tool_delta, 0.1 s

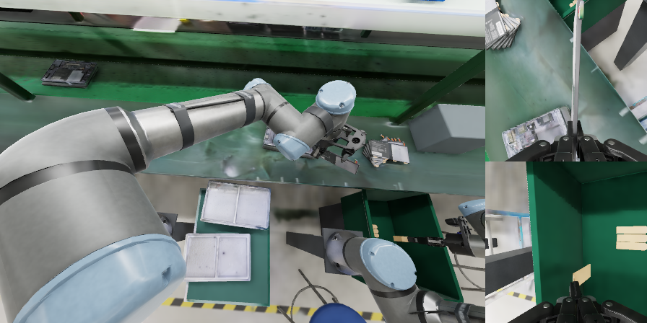R 762 814 -60, -43 90 5, 90 44 -8, 1. L 308 575 266, 34 94 3, -58 23 -78, 6. Camera 752, 1 93 35, 100 -1 0

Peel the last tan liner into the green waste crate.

R489561595483499500499 L417502485464478473494
